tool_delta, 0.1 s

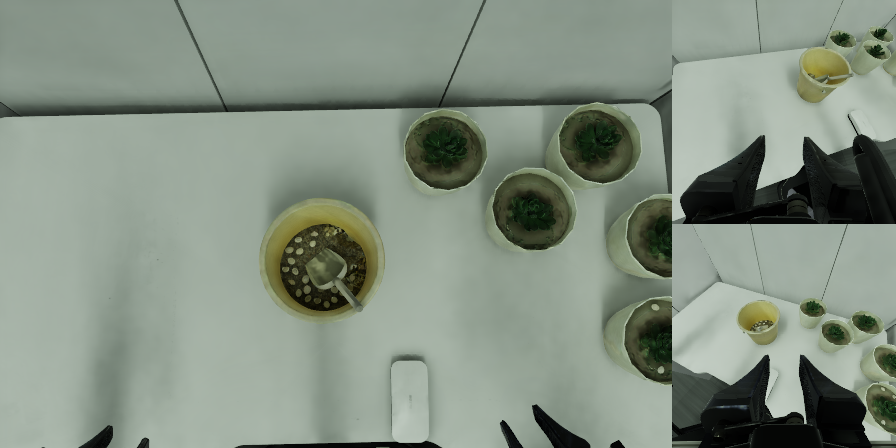R 207 759 -104, -35 61 71, 90 2 43, 32. L -257 841 -137, 27 73 63, 95 -10 -29, 41. Camera 1146, 0 99 16, 100 0 0

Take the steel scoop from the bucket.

R523490518503496496499 L528503515494500501499
